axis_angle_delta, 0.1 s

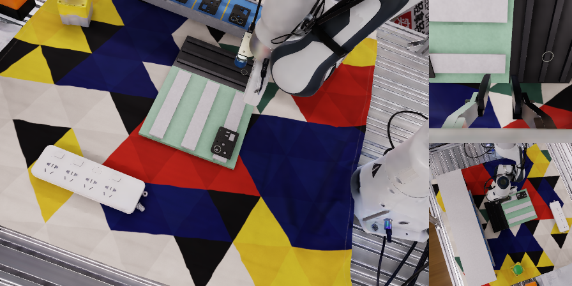R 349 -142 47, -1 -2 -100, 2 -100 2, 26. Camera 399 423 743, -1 -49 -87, -94 -30 18

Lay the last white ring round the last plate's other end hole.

position: -0.7 -4.3 0.2; rotation: 0.61 -0.57 -0.56 1.1; gripper: 2.7
